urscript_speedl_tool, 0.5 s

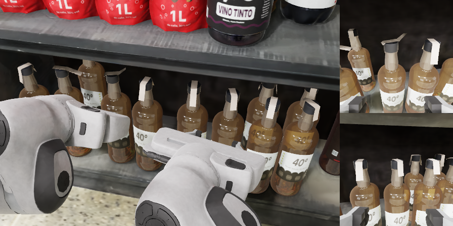R 89 487 483, 37 33 87, 92 0 -39, 64. L -158 481 562, 30 54 79, 94 0 -35, 62. Camera 719, 0 65 76, 100 0 0

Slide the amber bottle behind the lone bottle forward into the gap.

speedl(in_tool([0.000, 0.000, 0.000, 0.00, 0.00, 0.00]), a=5) # right
rq_move(47) # right
speedl(in_tool([-0.001, 0.000, 0.000, 0.00, 0.00, 0.00]), a=5) # left
rq_move(51) # left
